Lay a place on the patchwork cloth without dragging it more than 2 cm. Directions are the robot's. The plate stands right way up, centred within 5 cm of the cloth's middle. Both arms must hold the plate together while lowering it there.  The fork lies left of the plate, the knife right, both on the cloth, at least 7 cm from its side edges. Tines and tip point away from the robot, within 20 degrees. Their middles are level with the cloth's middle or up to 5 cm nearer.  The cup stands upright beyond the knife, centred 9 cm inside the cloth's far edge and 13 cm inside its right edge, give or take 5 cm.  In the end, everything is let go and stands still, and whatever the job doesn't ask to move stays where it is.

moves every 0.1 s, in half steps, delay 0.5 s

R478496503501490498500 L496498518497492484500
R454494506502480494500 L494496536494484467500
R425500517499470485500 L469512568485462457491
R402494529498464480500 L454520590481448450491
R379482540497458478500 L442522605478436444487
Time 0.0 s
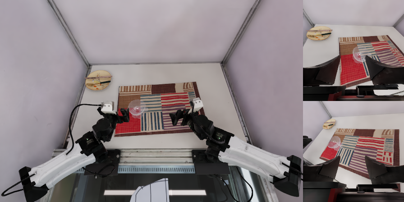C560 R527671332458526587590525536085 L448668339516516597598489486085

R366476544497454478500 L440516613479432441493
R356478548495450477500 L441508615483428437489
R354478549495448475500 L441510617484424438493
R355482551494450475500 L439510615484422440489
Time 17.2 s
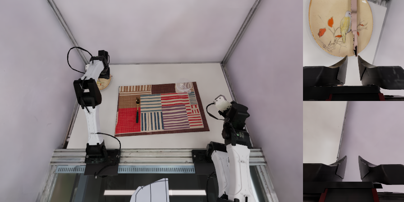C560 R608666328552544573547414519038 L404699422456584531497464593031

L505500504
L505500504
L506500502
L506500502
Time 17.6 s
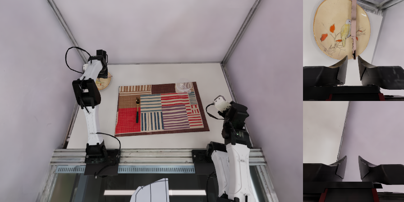C560 R608668329551546572547414522038 L399697422452582530494462592031

L506500502
L505500504
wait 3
L495504515509502499500
L486510529517502499500
L478528529516502501500
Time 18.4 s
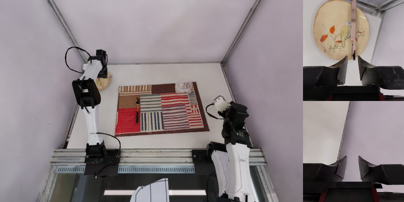C560 R608668328551546572547414522038 L399697422452582531493462592031

L472546516511502499500
L466544514
L465542516
L471538518501504498500
L481548513496504499500
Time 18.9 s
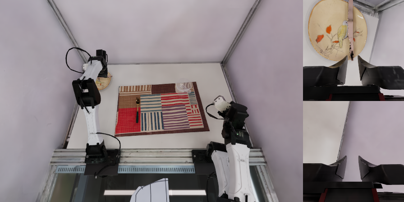C560 R608668328551546572547414522038 L399699425451580535493457590031

L492540506494506498500
L498518506497506497500
L500498506501506498500
L500498506
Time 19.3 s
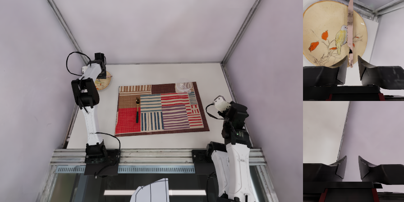C560 R608668328551546572547414522038 L393704427450578537492453588031

hold
L499500504499504497494
L499500502499504497494
L500502500499502497495
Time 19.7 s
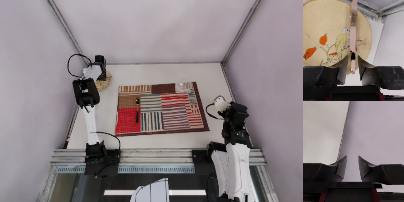C560 R608668328551546572547414522038 L392709428450579535492455589031

L501506496
L501504496
L501504496
L501504496497500501475
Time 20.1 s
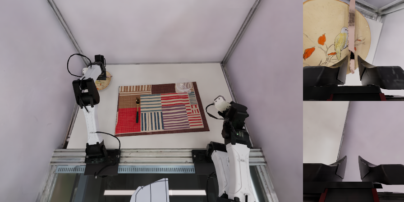C560 R608668328551546572547414522038 L392708429451579537493454589025

L501502496499500502475
L501502498499500502484
L501502498500500500484
L501502496500500500484
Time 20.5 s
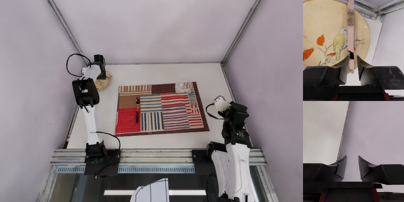C560 R608668328551546572547414522038 L392708429452580537493455589025

L502488488496500501490
L502474480490500499490
L501448484492500499490
L501420492496500501490
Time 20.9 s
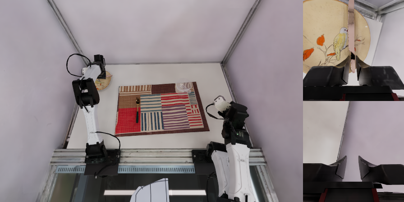C560 R608668328551546572547414522038 L392708429452580537493455589016

L499412504504500501490
L499418510508500502490
L499448502
L501464498
L500472500
L501472503
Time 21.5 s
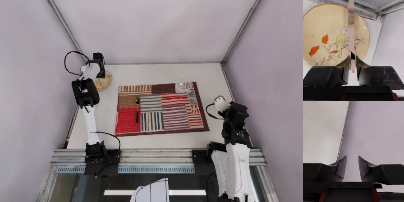C560 R608668328551546572547414522038 L392701428452580535493457590016

L501470504
L500470506
L498470506506500502490
L498474506
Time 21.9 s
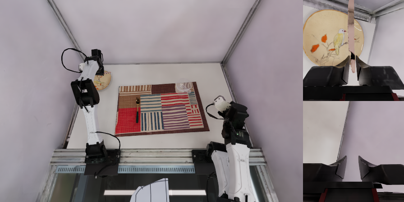C560 R608668328551546572547414522038 L392699428452581535493457590016

L499480504
L499486502
L498490499
L498492499
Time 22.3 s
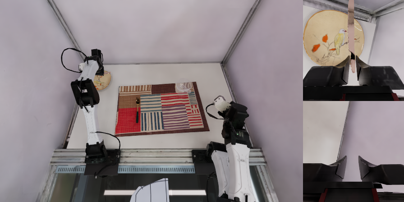C560 R608668328551546572547414522038 L392697428452580535493457590016

L498492499
L498492499
L498492499
L498492499
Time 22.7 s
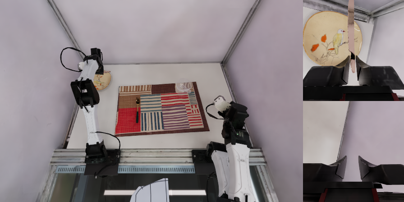C560 R608668328551546572547414522038 L392696428452580536494456590016

L498492499
L498492499
L498492499
L500494500
L500496500
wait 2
L500504500
L500504500
hold
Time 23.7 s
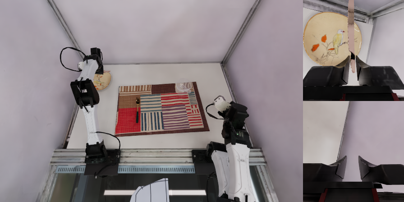C560 R608668328551546572547414522038 L391695428451580536494455589016

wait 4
L511478504508504501490
L521452507516510501490
L549454491516518501490
L576454481516526501490
L615474464513536500490
L643498454506544500490
L660520443503550499490
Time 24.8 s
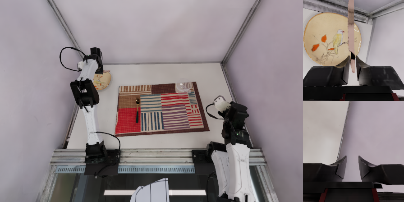C560 R608668328551546572547414522038 L391694428451579537494455589016

L666528437499554496490
L667528433499554496490
L666522430502554494490
L667518428502554494490
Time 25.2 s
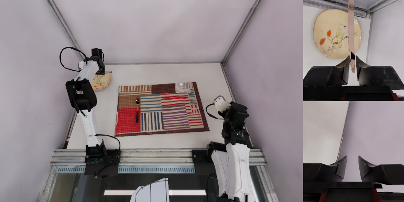C560 R608668328551546572547414522038 L403689419454577544506453588016

L666520424500554494490
L666522424499552496490
L665526421497552495490
L664530417495552496490
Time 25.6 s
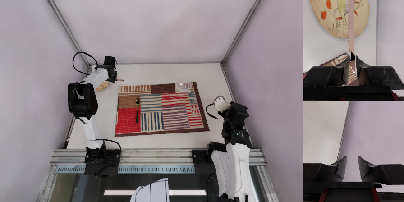C560 R608668328551546572547414522038 L427692406465579551529457586016

L663530413495552496490
L661526412495552496490
L660524409495552496490
L658520409495552496490
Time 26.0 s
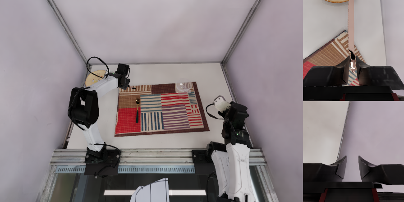C560 R608668328551546572547414522038 L451694393479579558550458576016

L657522406493552496490
L657524406492552498490
L661526407492554498490
L664528411492554499490
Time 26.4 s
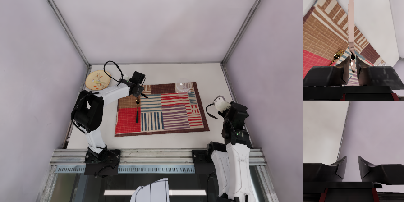C560 R608668328551546572547414522038 L475696380494580560569460560016

L663538406489554503490
L661544406489554503490
L662544404489554503490
L644552427489548501490
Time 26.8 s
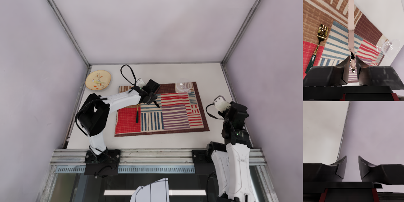C560 R608668328551546572547414522038 L498695366509580560582460541016

L627562453491542501490
L575580489491526503490
L534594518490514505490
L509590524490508505490
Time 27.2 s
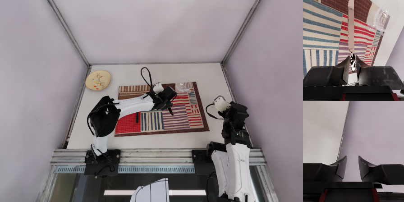C560 R608668328551546572547414522038 L523695353525579555589459518016

L505578529491504501490
L510556520494504498490
L516540509495504496490
L520534498495506496490
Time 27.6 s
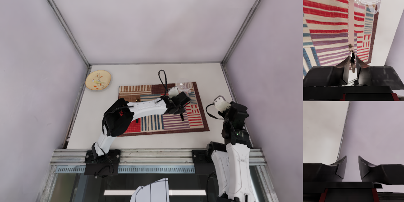C560 R608668328551546572547414522038 L537701348532580550592460504016

L518532495493506496490
L518534495493506496490
L516534495493506496490
L514532496494504498490
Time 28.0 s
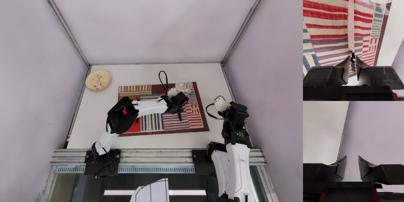C560 R608668328551546572547414522038 L535707352530582549593463506016

L509522499
L504508501
L505494504
L504488506
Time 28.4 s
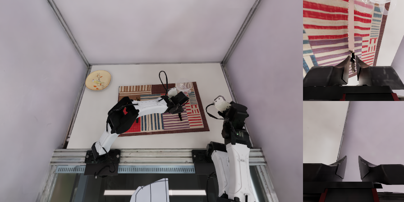C560 R608668328551546572547414522038 L537708352532582548592462505016

L501490504
L497494503
L496498501
L496498501
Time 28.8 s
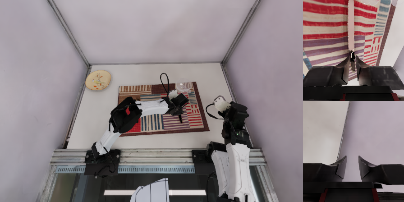C560 R608668328551546572547414522038 L537712351532583546592462504016

L496498501
L496498499
L496498499
L496498499
